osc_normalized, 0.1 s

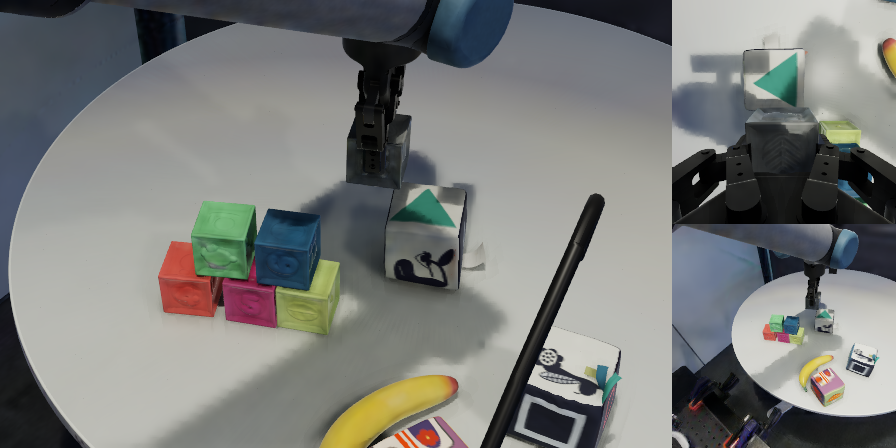R 703 -7 162, 0 0 -100, -94 -35 0, 45. Camera 5 -408 750, 64 41 -65, 54 -84 0

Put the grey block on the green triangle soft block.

[-0.002, 0.000, 0.002, 0.000, 0.000, 0.000, 0.88]
